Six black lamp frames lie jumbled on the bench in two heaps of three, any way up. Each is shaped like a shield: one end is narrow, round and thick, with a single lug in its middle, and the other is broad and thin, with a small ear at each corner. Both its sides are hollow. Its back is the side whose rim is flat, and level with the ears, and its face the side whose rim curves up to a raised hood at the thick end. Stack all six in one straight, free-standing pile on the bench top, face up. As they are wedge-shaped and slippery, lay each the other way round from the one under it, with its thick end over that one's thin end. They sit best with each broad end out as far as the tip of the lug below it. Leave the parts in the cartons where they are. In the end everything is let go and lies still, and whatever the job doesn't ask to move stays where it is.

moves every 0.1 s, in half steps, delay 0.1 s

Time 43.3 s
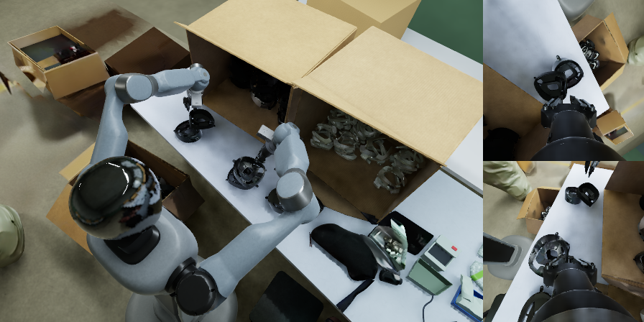C559 R514795431464592518544500590011e541689335 L435789503475594524404478484022e406672424

R500510503
R502504501
hold
hold
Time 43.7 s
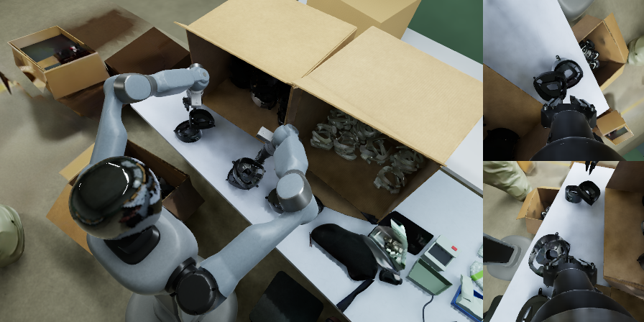C559 R515796431464592518545500590011e541691336 L435790503475594524404479484022e405672424

hold
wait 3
R500504500
R500508500
R500510497
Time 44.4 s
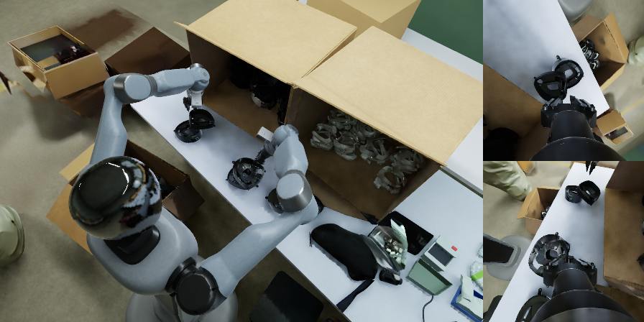C559 R515797431464592518544500590011e541692336 L435789503475594524404479484022e405672424

R500508497
R501508498
R500510497e509518492
R500512497e511522493
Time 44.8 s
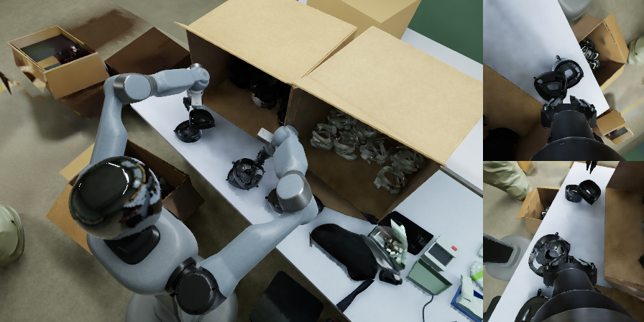C559 R515799431464592518544500590011e541693336 L435789503475594524404479484022e405672424

R498508496
R502508497
R504508498
R502510497
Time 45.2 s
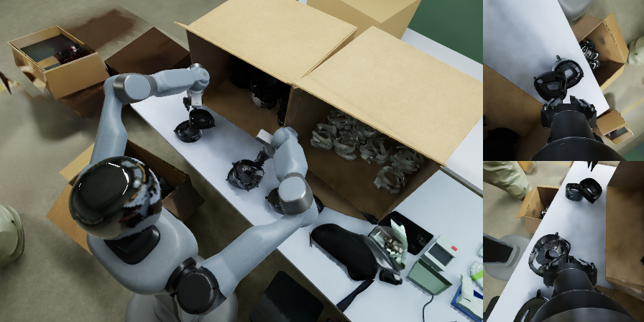C559 R514800431464592518544500590011e542695335 L435789503475594524404479484022e405672424

R501506498
R501508498
R501510498e506520495
R500510500e508520493
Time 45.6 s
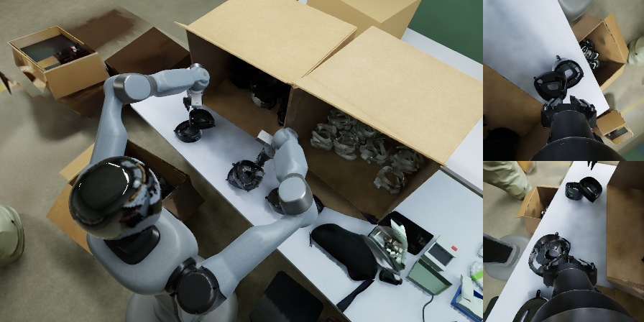C559 R515802431464592518544500590011e542697335 L435789503475594524404479484022e405672424

R498506499
R504502498
R504502498
R504502498
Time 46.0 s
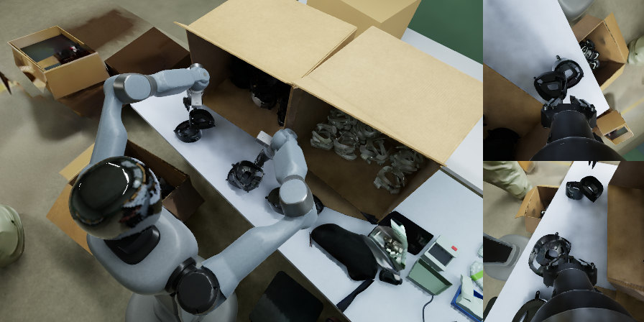C559 R514803431464591518544500590011e543699335 L435789503475594524404479484022e405672424

R504502498
R504502498
R504502498
hold
R501500498500502500514
R501500498500500500514
R498500499500500500513
R496500499
R497500500
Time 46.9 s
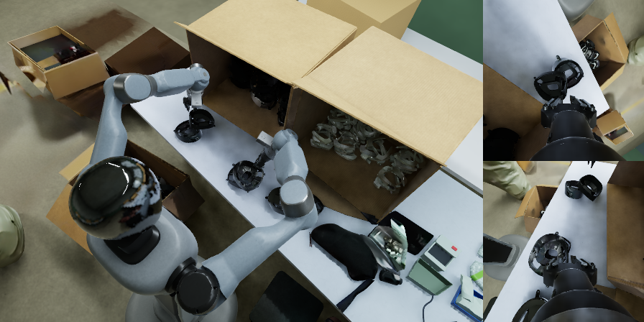C559 R515803431464592518545500589024e543699335 L435789503475594524404479484022e405672424

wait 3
R503492500 L498514496
R504486498 L495526491
R512468494500498500500 L489544489498500499500
R521454489501498498500 L486556489
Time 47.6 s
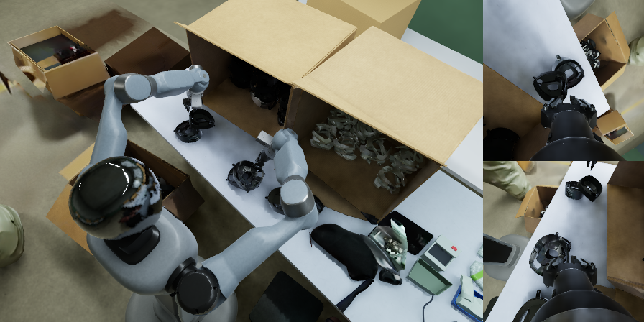C559 R515801430464592517544500590024e543697333 L435793503476594525403480484022e405674425

R544450476506478489500 L483552492
R559454457507458481500 L488540496e493524509
R569468447510446475500 L493526499e491518508
R572478442509442472500e522468459 L497520500
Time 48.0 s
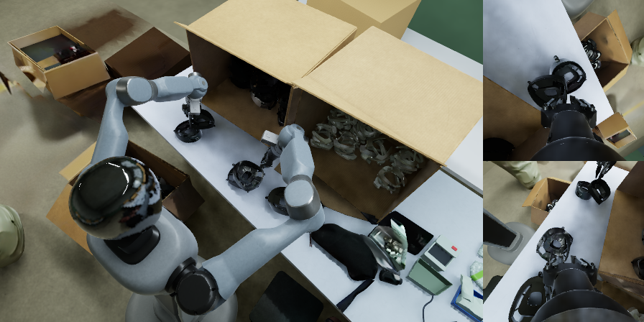C559 R525793425470594515525492597024e545690329 L432801502476594524404479484022e404678427

R569488440509440472500e521472456 L500508503500500497478
R561490444511440473500 L502500504501500498478
R560492445510438470500 L502498501501500498487
R558494444510438470500 L503498500500500500491
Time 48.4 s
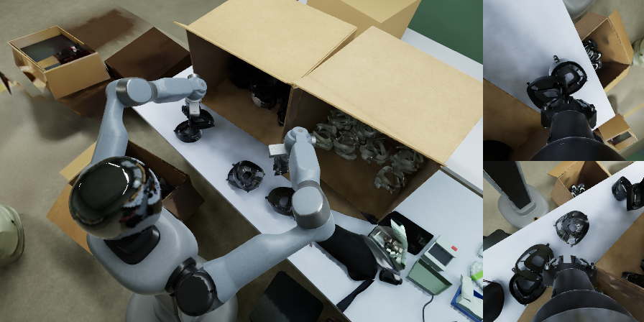C559 R540790414485598513478484596024e549683321 L432803503476594524403480484010e404679427

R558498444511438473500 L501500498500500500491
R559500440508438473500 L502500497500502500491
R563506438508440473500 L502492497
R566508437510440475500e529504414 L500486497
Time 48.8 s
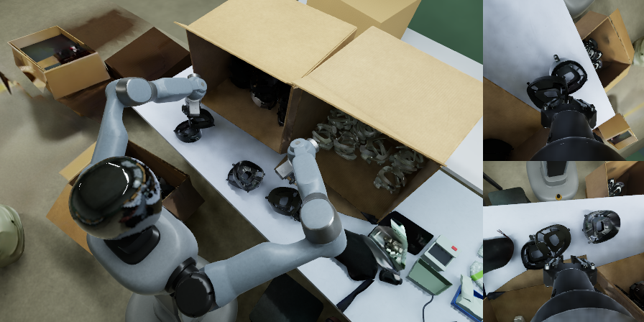C559 R554790403501599517435487575024e553678309 L432802503477594524403480484010e403679427

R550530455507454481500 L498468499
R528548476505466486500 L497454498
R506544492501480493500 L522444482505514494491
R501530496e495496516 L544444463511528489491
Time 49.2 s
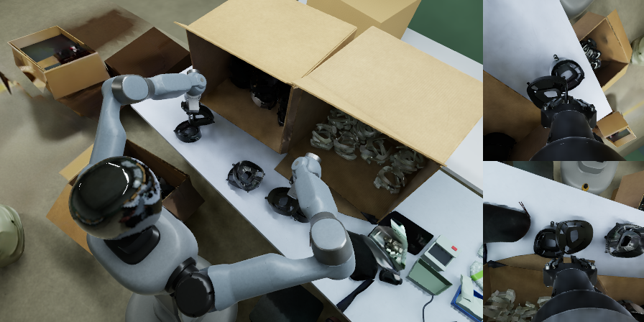C559 R563796396508597524414495550024e557681299 L433795503478594526403481486010e401674425

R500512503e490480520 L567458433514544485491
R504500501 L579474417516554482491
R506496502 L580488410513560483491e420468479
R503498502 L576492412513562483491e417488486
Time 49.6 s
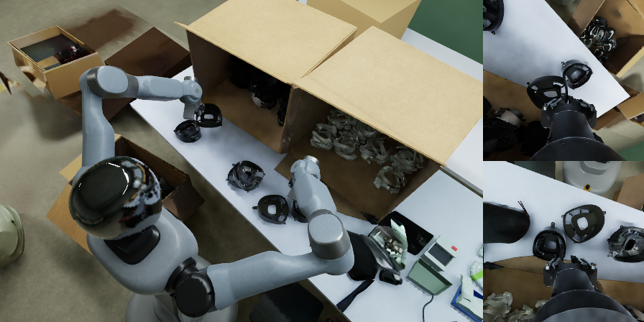C559 R563799396508597523413496549024e556680301 L447785494499591542402492516010e390661420

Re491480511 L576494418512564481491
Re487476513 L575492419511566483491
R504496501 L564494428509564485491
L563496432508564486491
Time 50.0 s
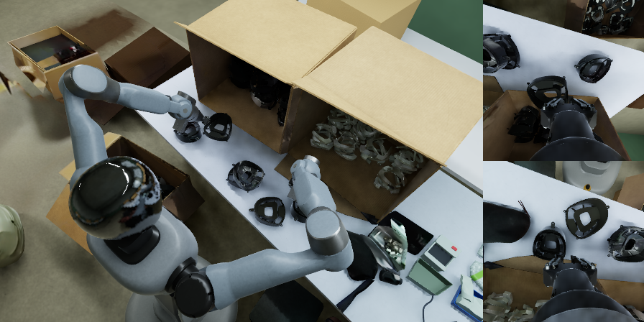C559 R563798397508597524413496549024e555677303 L464782477536583543423500564010e376660417

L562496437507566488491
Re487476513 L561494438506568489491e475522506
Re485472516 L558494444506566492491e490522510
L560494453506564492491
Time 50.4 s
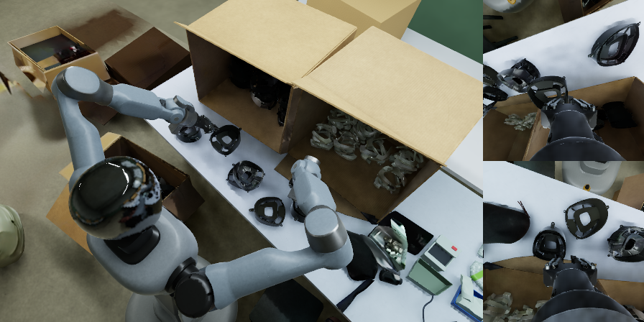C559 R563799396508597523413495549024e554676304 L475781464557578525459501591010e372662418

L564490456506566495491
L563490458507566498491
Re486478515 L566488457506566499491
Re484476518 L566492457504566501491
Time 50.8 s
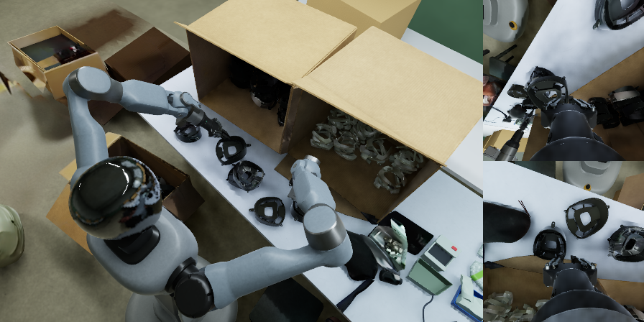C559 R563798396508597523413495549024e553674305 L488780452565576496508499600010e380664420

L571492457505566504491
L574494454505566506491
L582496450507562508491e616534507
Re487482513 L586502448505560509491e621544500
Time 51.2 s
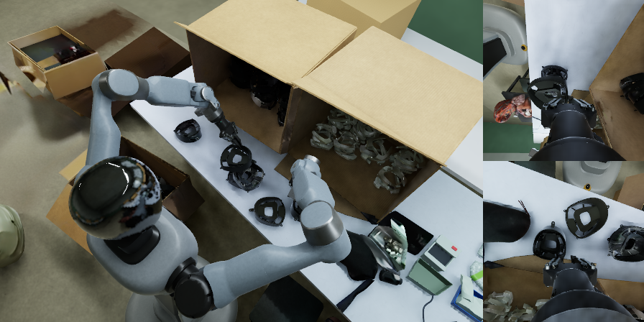C559 R563798396509597523413496549024e552672306 L501779439552579467555499584010e401668423

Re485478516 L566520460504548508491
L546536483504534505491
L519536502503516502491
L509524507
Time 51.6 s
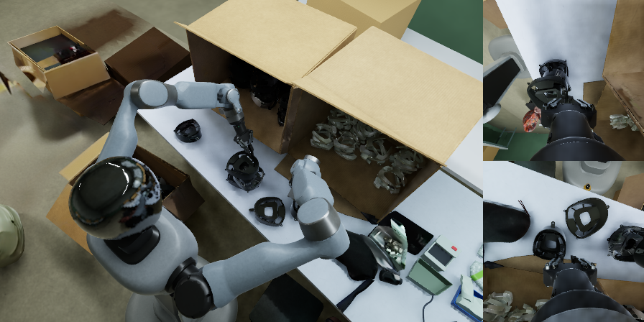C559 R563798396508597524413496549024e550670308 L511784431535582455578501563010e420676423

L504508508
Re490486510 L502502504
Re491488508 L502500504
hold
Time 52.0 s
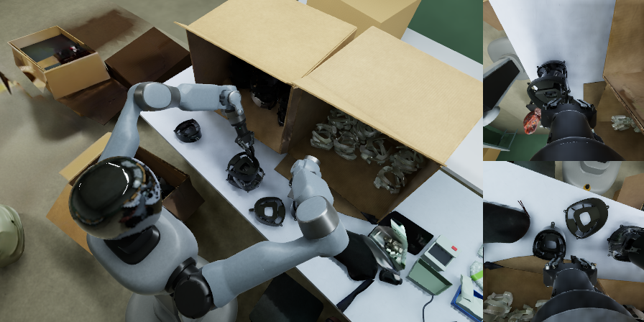C559 R563798396508597524413496549024e549669309 L512786431535582455579501562010e422679423

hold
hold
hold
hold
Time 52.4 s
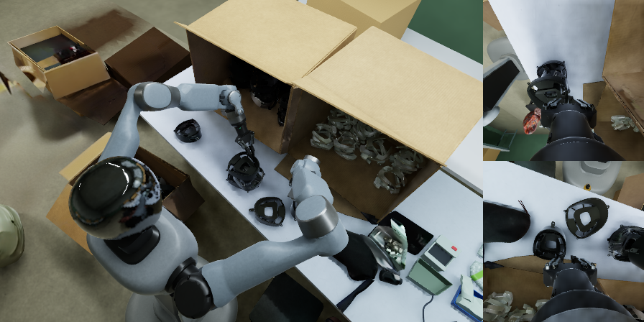C559 R563798396509597523413496549024e549669309 L512786431535582455579500562010e422679423

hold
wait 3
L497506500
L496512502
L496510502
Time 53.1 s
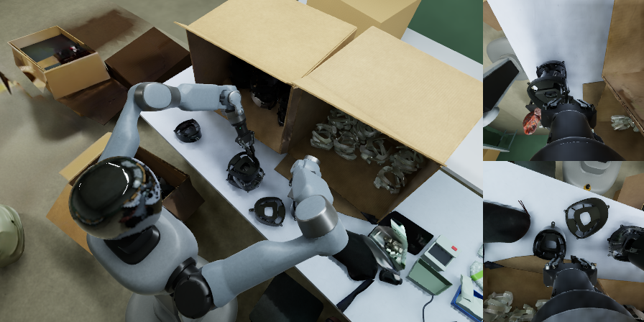C559 R563798396508597523413496549024e549669309 L512787432535582455579500562010e422679423

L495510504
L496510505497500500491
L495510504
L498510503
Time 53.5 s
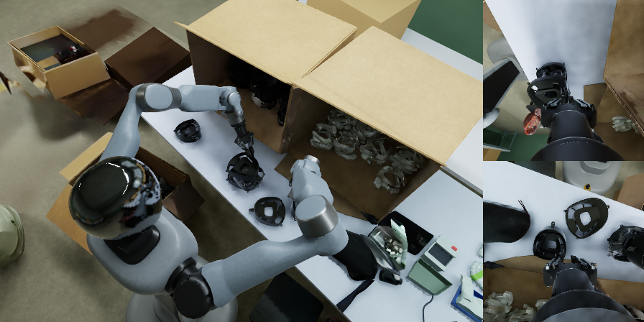C559 R563798396508597523413496549024e549669309 L511789432535582454579501561010e422681423

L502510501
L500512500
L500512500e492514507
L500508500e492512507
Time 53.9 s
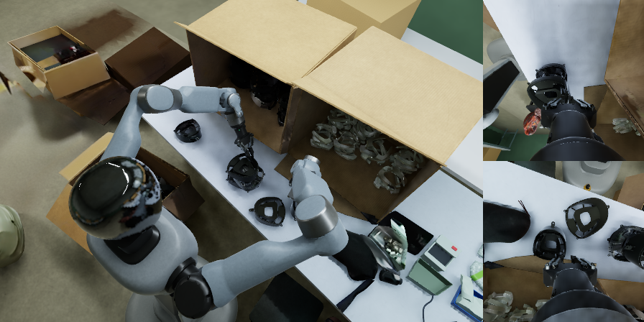C559 R563798396508597523413496549024e549669309 L511792432535582454579501561010e422683424

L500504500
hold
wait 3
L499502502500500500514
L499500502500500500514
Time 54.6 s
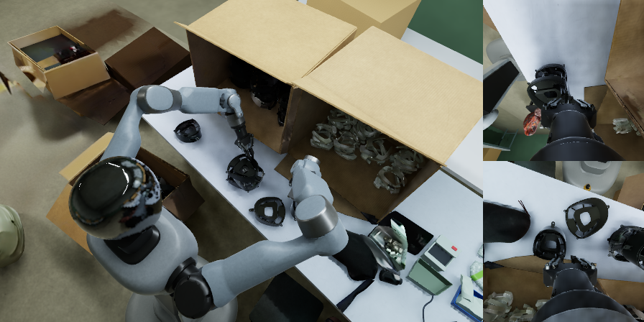C559 R563798396508597523413496549024e549669309 L511792432535582454579501561010e422684424

L500500500500500500512
hold
hold
hold
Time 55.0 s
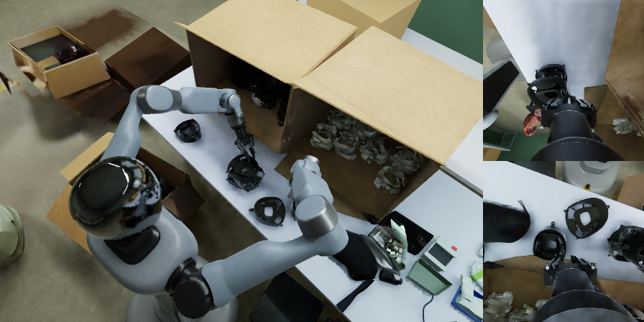C559 R563798396508597523413496549024e549669309 L511793432535582454579501561023e422684424

hold
R496514492 L498492503
R494526485499502502500 L495486506
R492546481496502502500 L490468513
R498558486494502501500 L485456516497500500500
R501552496e496522532 L472432501478494496500
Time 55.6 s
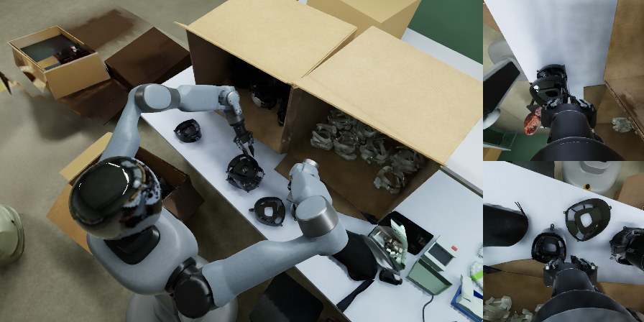C559 R562804395508597523414495550024e550671311 L510788434535582453579501561023e419683425

R503540502e495518529 L461418485461488492500
R505526504 L449422461447484490500
R504520501 L452430435441484487500
R502512501500500500476 L451444414436486488500
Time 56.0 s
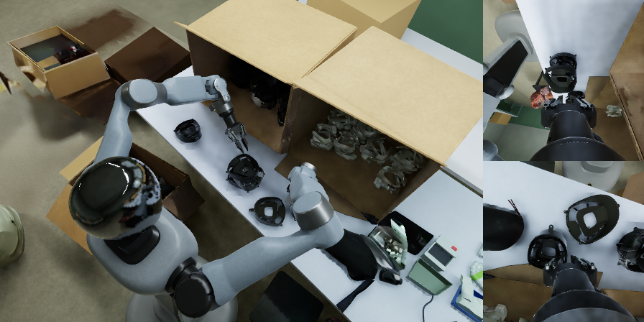C559 R563811395508597521414496551024e549675315 L501770428547558433573518566023e404685428

R500506500500500500476 L455446407433486489500
R500502500500498500485 L461446404433486489500e407556512
R500502500499498502491e491492511 L463446401433486489500e405560505
R501502498499500502491e490492513 L502456438433488489500
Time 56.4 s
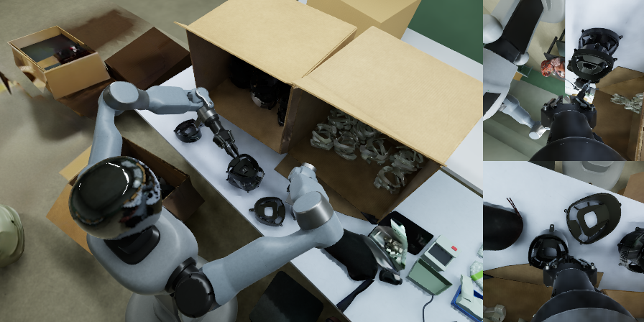C559 R563812395508597522414496550010e549675316 L494759414558523422568539562023e390693431

R502502497498500499491 L539470479436488488500
R501494496 L560490488453490492500
R498486499 L562498479466492494500e523572500
R500468500 L545496474482496497500e508548499
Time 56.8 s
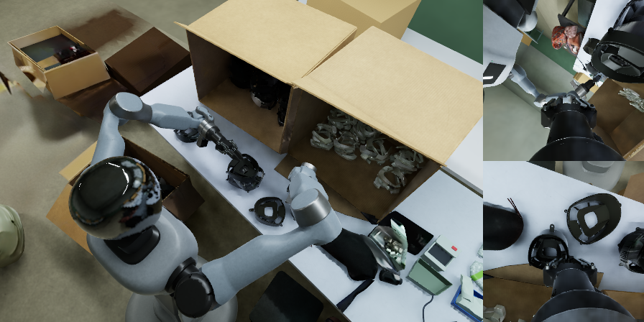C559 R563811395508597521413496550010e548673316 L501753408565487425567556549023e389707432

R503452500 L523498480
R494434501515500507491 L507496488
R484424501529500512491 L501496488
R469418491544500519491e525468370 L501498493
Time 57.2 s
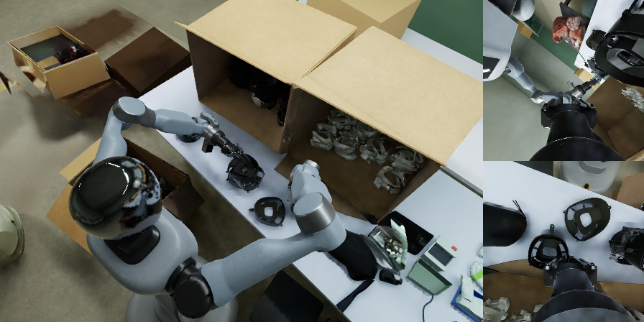C559 R562799395505595531414488549010e550669304 L506753406567483427566558547023e390712432

R449414491553496523491e528488347 L501498493e488516499
R443422482556496526491 L501498496e487520497
R438424485559498528491
R438430485559498528491
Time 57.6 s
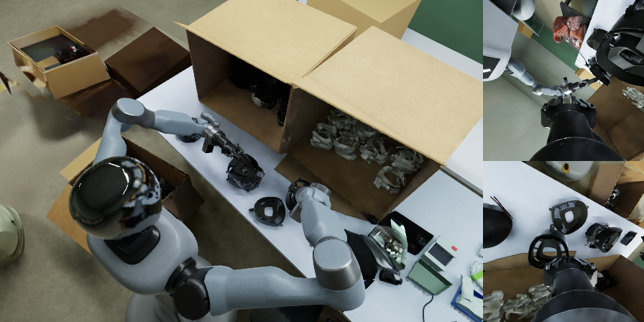C559 R555784394491578563417460538010e554669278 L506752405566483427567558547023e389714431

R440430486559496528491
R441434487559496528491
R444436487559498528491
R441438485558498527491 Le487518497
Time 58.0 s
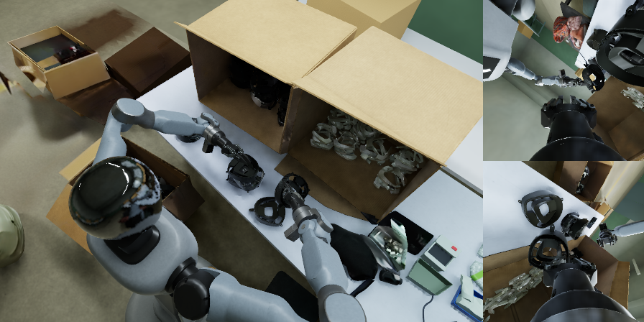C559 R544768393478540589426433512010e556683255 L506752405566483427567558547023e389714431

R440432486558496527491 Le485520496
R435434490556496526491
R434434494556496526491
R434456510542496520491
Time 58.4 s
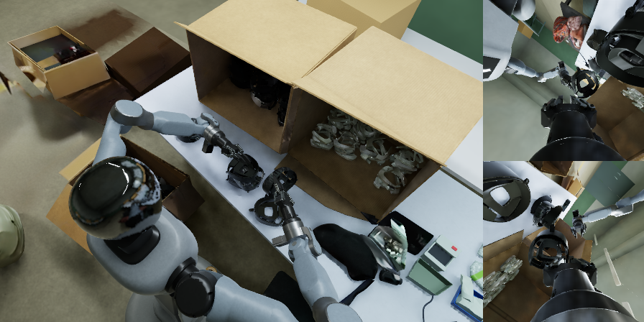C559 R532752390474494596440423478010e557694253 L506753405566483427567558547023e387716431

R445478526531496516491e520554569
R462490526517496508491e511542541
R481504518 Le490516497
R493502509 Le490514497
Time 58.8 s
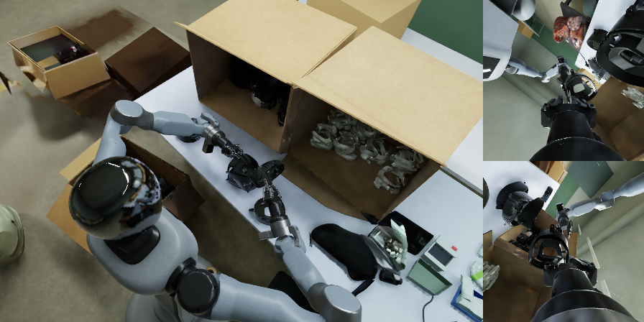C559 R523747394473473593447424463010e561703263 L506752405566483427567558547023e387717431

R495500504
hold
hold
hold
hold
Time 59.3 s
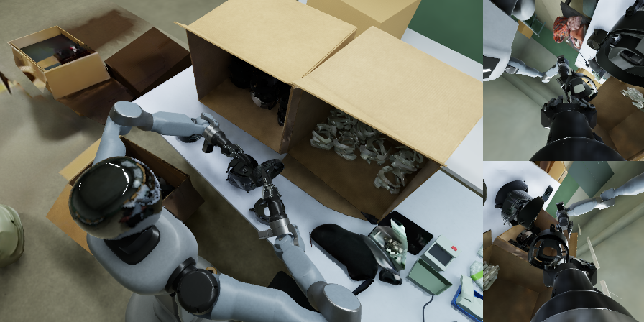C559 R522747395473473593447424463010e561703264 L506752405566483427567558547023e386718431

R496502499
hold
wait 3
L501510488
L502518478
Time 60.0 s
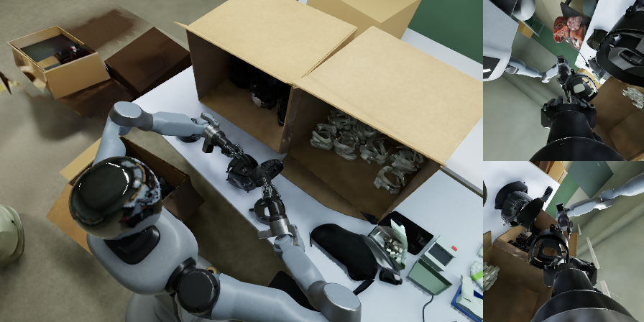C559 R522747395473473593447424463010e561703264 L506753405566483427567558547023e386719431

L511514463
L523506457
L525496458
L521492466e507514498
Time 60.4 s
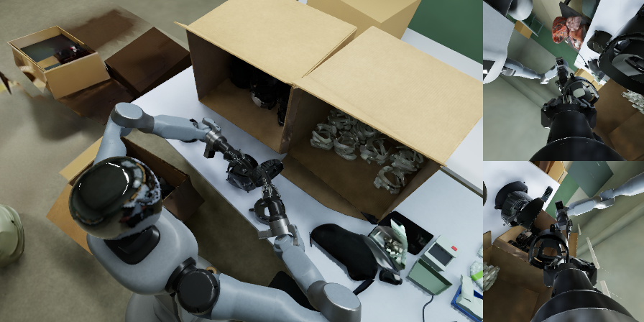C559 R522747395473473593447424463010e561703264 L509755399567483427566558547023e387720431

L516492479e501516498
L512494484
L507498491500502500477
L503498492501502498477
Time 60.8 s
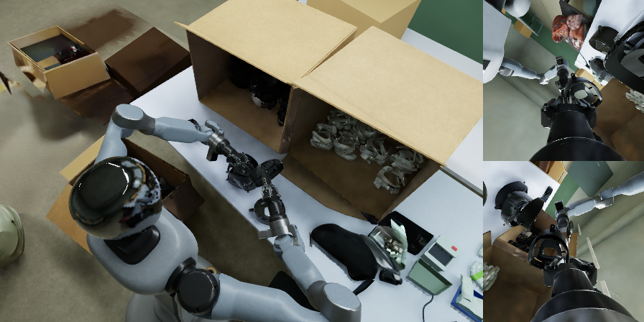C559 R522747395473473593447424463010e561703264 L512754395566483427566558547018e387722430

L501498496501500498486
L501498498500500500492
L501498498500500500492
L501498498500500500492
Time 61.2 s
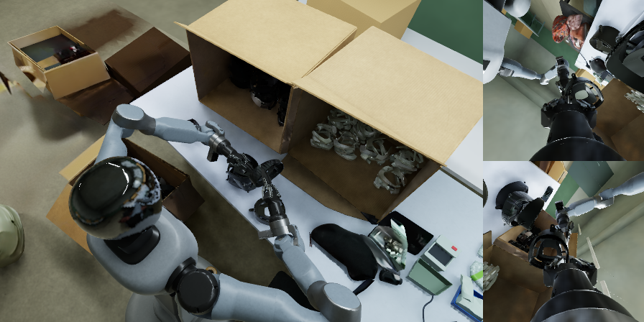C559 R522747395473473593447424463010e561703264 L512754395566483427567558547009e388722430

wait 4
R500500500500500500514
R500500500500500500514
R500500500500500500512
hold
hold
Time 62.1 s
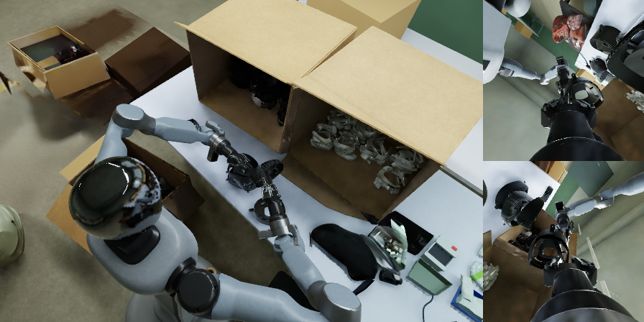C559 R522747395473473593447424463023e561703264 L512754394566483427567558547009e387721430

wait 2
R502502494 L498498509
R504504485 L495496516
R509510469 L487498533518506503492
R514514455497502500500 L479502550535512507492
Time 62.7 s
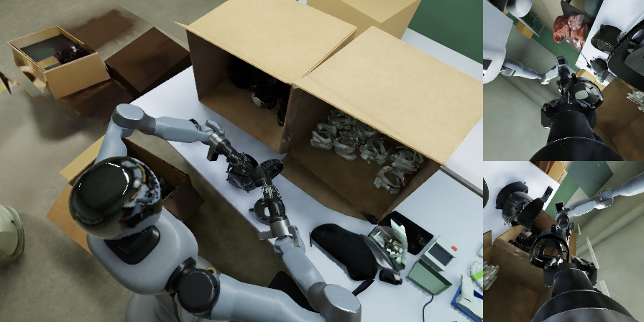C559 R522747393473473592447424462023e560703261 L511754395565485425567558546009e388720431

R519520449471506495500e463482381 L476504557554516509492
R520520445449510488500e429478321 L471516551563520513492
R516498447451512488500 L471514541567524514492e513422503
R507494455457508490500 L472514536570526514492e514422498
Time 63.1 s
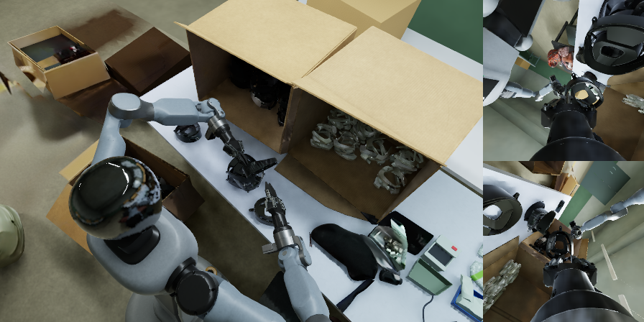C559 R527754381478505597440420490023e550702236 L504758404550527418571541557009e390704432

R503490470472506494500 L474514533569524513492
R505486481486504495500 L471514528567526514492
R500494490494500498500 L470520520566528516492
R504496498 L471520518567528514492
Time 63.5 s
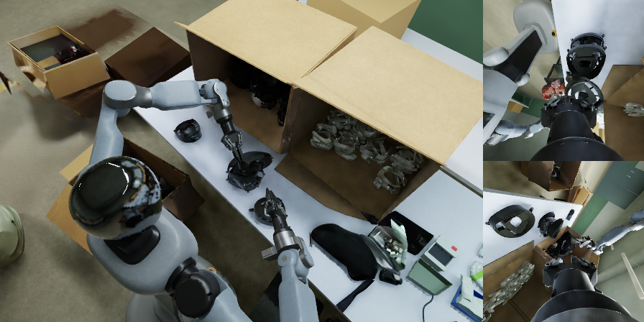C559 R527753376480520596437422503023e539707220 L498762411531569435579519558009e393688430

L469528517567526514492
L471534515566528516492
L479542504556526516492e534432473
L490546497547520511492e538448477
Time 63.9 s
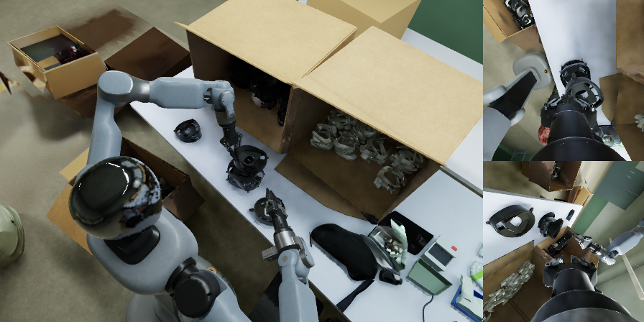C559 R527753376480520596437422503023e538707220 L493769415514594470588502548009e397674426

L490540497525510507492
L491528493506504502492
L496514502
L496508502
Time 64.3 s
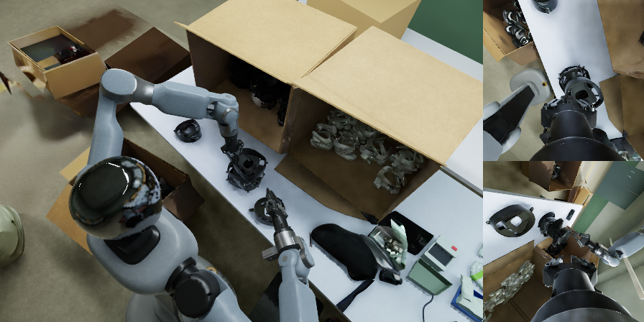C559 R527753377480520596437422503023e538707220 L493774415511597480590499544009e401670424

L498502503
L498502503
L499502504
L498502503
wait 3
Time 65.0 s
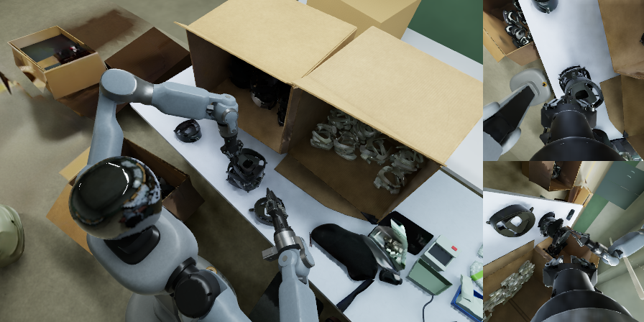C559 R528753377480520596437422503023e538707220 L492775415511597480590499544009e400670424

hold
L500506500
L498512499
L498512499
L498510499
L500512500
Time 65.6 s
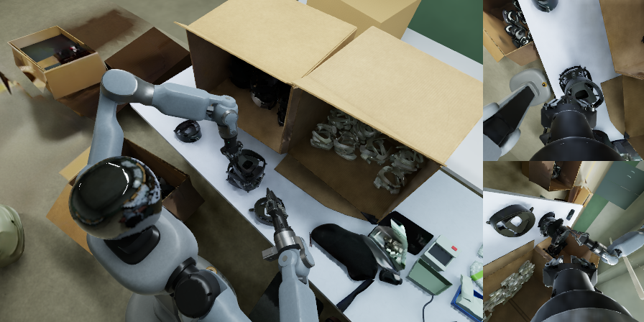C559 R528753377480520596437422503023e538707220 L492777415511598481590499544009e401671425

L498512499
L498512499
L498514499
L498510499
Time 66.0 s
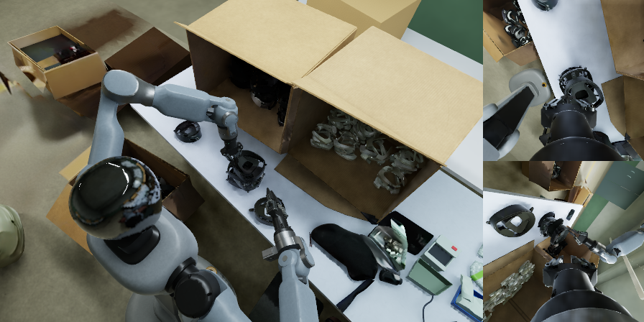C559 R528753377480520596437422503023e538707220 L492779415511598481590499544009e401672425

L498508499
L500508500
L500510500
L500508500
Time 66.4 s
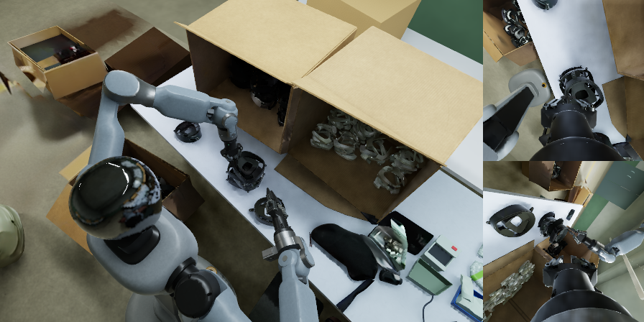C559 R528753377480520596437422503023e538707220 L492781415511598481590499544009e401673425

L501504498
L500500500
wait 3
L500500500500500500514
L500500500500500500514
L500500500500500500512
